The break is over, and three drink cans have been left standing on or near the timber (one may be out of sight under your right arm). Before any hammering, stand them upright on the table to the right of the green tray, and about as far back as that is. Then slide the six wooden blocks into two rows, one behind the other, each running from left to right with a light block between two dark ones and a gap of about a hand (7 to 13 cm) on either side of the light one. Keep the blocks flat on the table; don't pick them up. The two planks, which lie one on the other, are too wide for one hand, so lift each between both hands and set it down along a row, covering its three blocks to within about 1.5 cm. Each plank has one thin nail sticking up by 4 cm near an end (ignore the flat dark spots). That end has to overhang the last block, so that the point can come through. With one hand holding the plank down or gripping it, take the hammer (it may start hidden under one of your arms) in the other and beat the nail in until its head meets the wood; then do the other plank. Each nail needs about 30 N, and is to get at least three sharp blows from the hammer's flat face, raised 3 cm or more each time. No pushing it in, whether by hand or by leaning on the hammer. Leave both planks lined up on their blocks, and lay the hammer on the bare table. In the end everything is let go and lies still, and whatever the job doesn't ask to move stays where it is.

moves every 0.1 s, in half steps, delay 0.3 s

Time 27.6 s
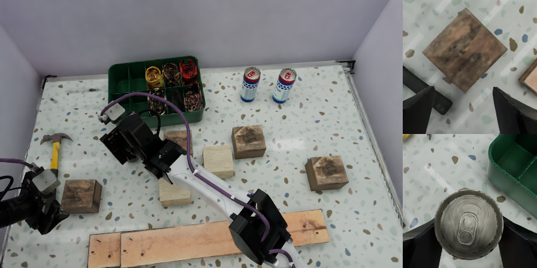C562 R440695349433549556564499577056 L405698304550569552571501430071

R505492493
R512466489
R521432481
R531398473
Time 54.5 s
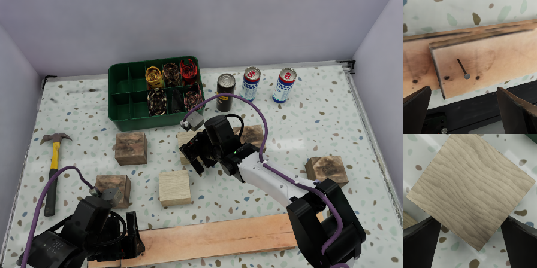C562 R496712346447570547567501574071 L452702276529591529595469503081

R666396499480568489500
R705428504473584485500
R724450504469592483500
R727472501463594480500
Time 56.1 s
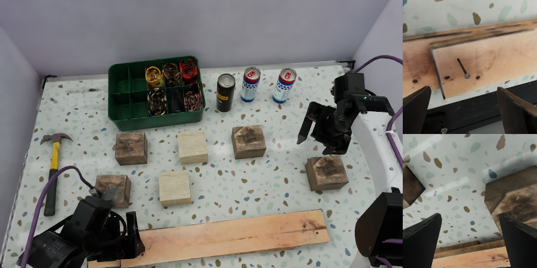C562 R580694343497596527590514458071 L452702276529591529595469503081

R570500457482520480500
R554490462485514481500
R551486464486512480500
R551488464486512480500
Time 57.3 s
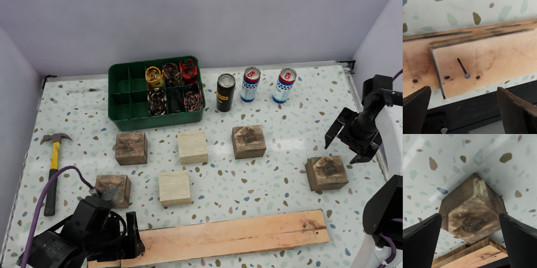C562 R599699339509599512578500437071 L452702276529591529595469503081

R498498504
R495498503
R498498504
R498498504
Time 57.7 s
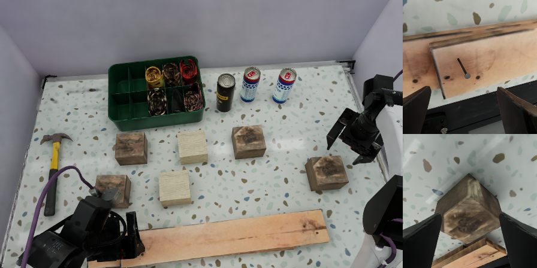C562 R600699338512599510577498437071 L452702276529591529595469503081

hold
R498498504
R498498504
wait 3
R500524512510504501500
R499550522516506500500
R483562507511506503500
R469560495506506506500
R460536491506508506500
R448516486506508503500
R430502487505508501500
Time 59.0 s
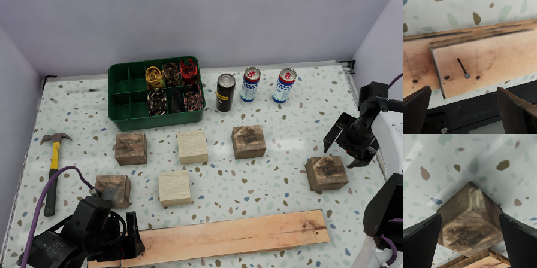C562 R600706338512599512577499436071 L452702276529591529595469503081

R412500484504508502500
R397504481499506503500
R391506475498506504500
R393508471496508505500
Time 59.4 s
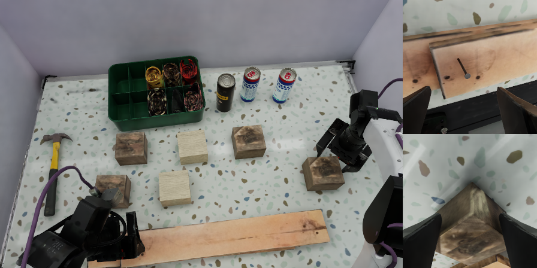C562 R594709336512598514575500434071 L452702276529591529595469503081

R396510468496508505500
R398512467493508504500
R397514465493506504500
R395514470493504504500
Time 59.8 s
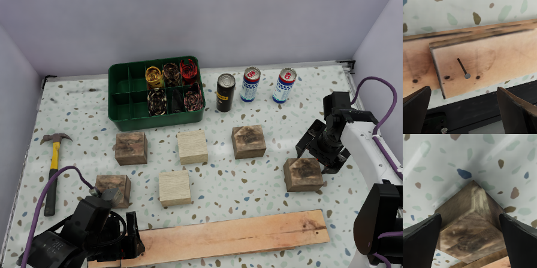C562 R579708335512598515576501435071 L452702276529591529595469503081

R395512470493502504500
R397512469492500502500
R399512468492498502500
R400512467492498502500
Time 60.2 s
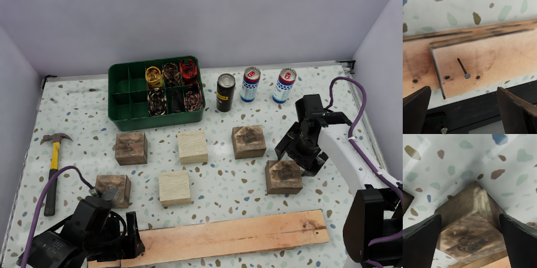C562 R564708333511598516576502435071 L452702276529591529595469503081

R402512471491498501500
R411512473491496501500
R417516476491496501500
R433522476490498499500
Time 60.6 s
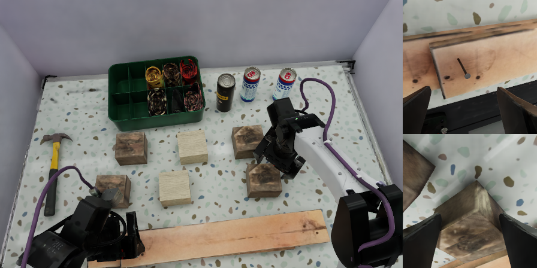C562 R549708331510598517579503439071 L452702276529591529595469503081

R448526477488500500500
R463526480489500497500
R473526481491500496500
R483526482491500496500
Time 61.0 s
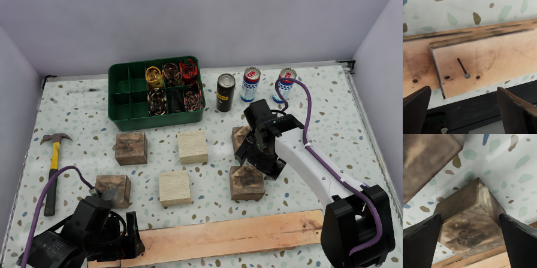C562 R537706330508598519582504443071 L452702276529591529595469503081

R488526484491500496500
R491528484489502497500
R492528486489502497500
R492528486489502497500
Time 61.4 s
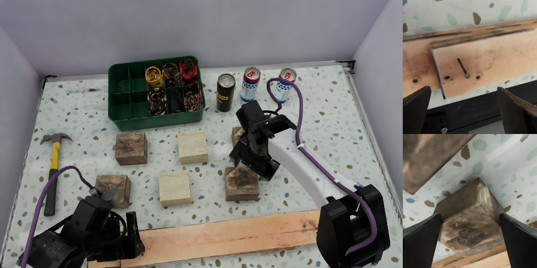C562 R534706329508598519582504444071 L452702276529591529595469503081

R492526486489502497500
R494526485491500496500
R494520485492500498500
R496514486495498499500
R497512488
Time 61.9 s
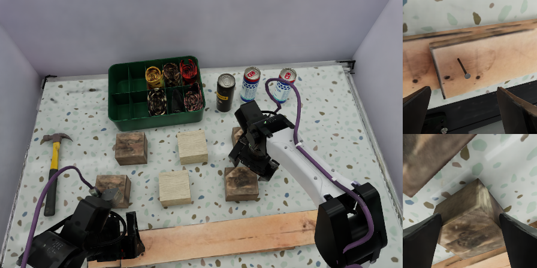C562 R533707329509598517582502443071 L452702276529591529595469503081

R501510490
R501508490
R501508490
R501508490
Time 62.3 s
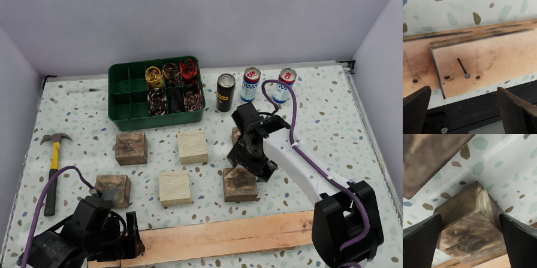C562 R533708329510598517582501442071 L452702276529591529595469503081

R502508492
R502508492
R502508492
R501508490
R502506492
R502508492
R501508490
R519476496490496499500
R538446501486492499500
R536414523500478507500
R535382544517466513500
R565396504528450521500
R588412461535436524500
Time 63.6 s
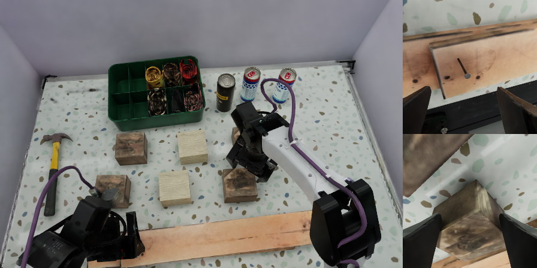C562 R532707328509599512583499445071 L452702276529591529595469503081

R613432412537426527506
R620444403538420526506
R612464414542418529509
R609480416539416528505
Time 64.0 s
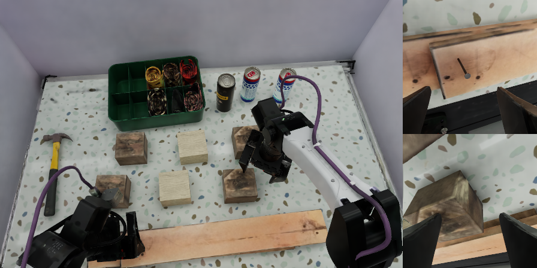C562 R542702321497599511593507463071 L452702276529591529595469503081

R603490427540426525507
R599494436541436523500
R583496459537454516500
R568500474530468508500
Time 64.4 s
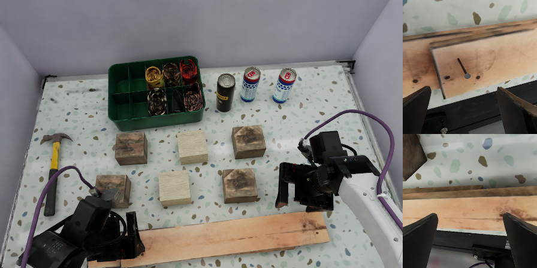C562 R561701300478597514597523493081 L452702276529591529595469503081

R541492495524476502500
R522486506521482500500
R512480514518488499500
R511478515518494499500
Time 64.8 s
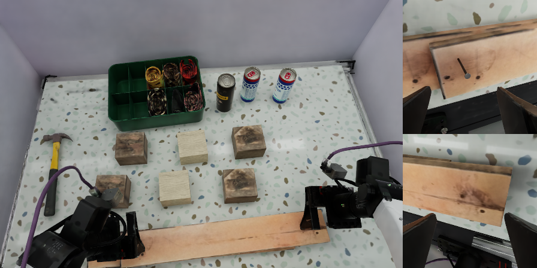C562 R573704290466593517594533510084 L452702276529591529595469503081

R511478515515496498500
R510478513515498498500
R510480513513500499500
R509484511511502498500
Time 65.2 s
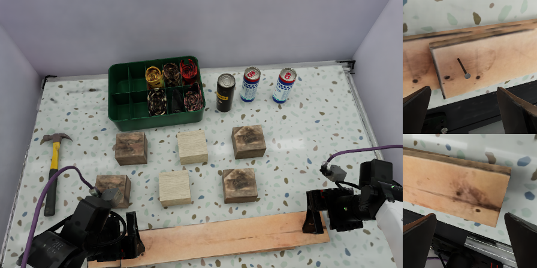C562 R574704289464592517593533517084 L452702276529591529595469503081

R505490509
R502494508
R502496508
R502496508
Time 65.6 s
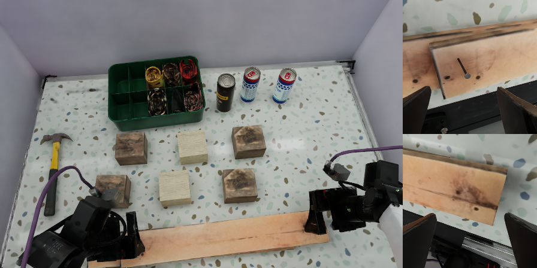C562 R575702290464591522593532519084 L452702276529591529595469503081

R501496506
R501498506
R500498504
R502500503
hold
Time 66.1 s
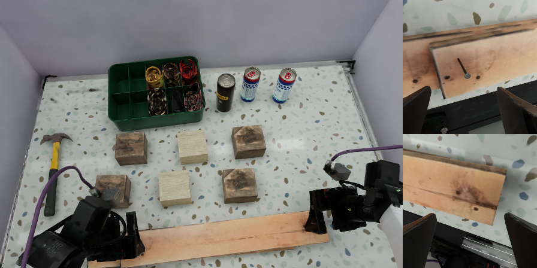C562 R575702290464591522593532520084 L452702276529591529595469503081

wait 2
R498520504 L506518506
R495540507 L509536511
R491550505 L514544513
R485558495494500501500 L518540515
R485546490492498502500 L519522517507500496500
R488532491494498501500 L517508518509500495500
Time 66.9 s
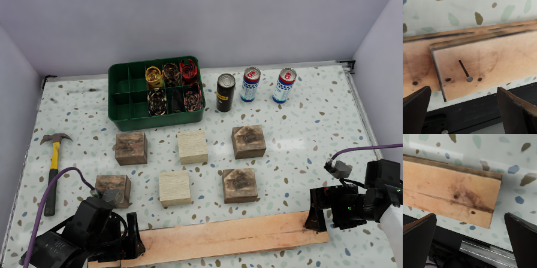C562 R575703292465590525593530520084 L452705276528592528595470504081

R492524491 L513498518509498495500
R492522486494500501500 L510496513506498494500
R490522483491500501500 L508498509
R490522483491500501500 L507498508
